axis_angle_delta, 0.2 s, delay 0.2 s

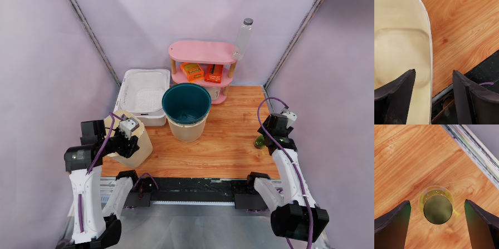R 250 -408 173, 61 -54 -58, -65 -76 2, 65. L 139 262 255, 57 -41 -71, -61 -79 -3, 46. Camera -112 11 859, 51 2 -86, 2 -100 -2

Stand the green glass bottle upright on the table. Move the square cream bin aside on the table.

right position: 0.4 -0.1 0.5; rotation: 0.37 -0.70 0.61 1.3; gripper: 1.1
left position: 0.7 0.1 -0.4; rotation: -0.16 -0.95 -0.28 1.6; gripper: 0.0
